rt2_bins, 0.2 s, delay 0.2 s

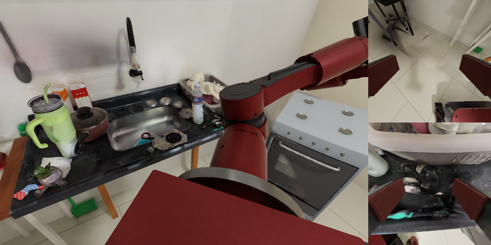R 104 -904 75, 48 -44 -76, -68 -74 0, 70. L 470 417 -130, 76 -1 -65, 0 -100 2, 92. Base. Head -69 37. Camera 52 -54 606, 28 -75 -60, -93 -36 1

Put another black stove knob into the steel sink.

0 130 126 123 128 128 128 62 128 128 128 128 128 128 1 128 128 128 128 128
